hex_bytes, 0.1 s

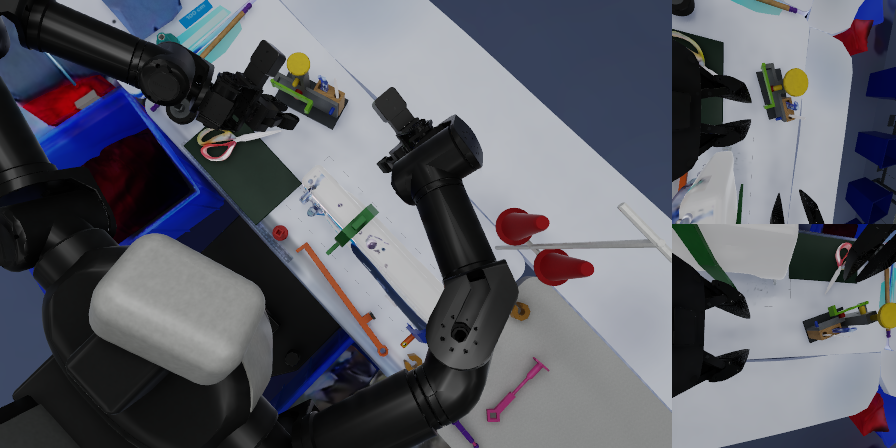R 138 934 234, -11 97 23, 77 -6 64, 61. L -109 925 321, 41 88 23, 69 -14 -71, 32. Camera 1104, 0 100 7, 100 0 0

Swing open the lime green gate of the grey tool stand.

80080080080080080054C84380887989B783750A81
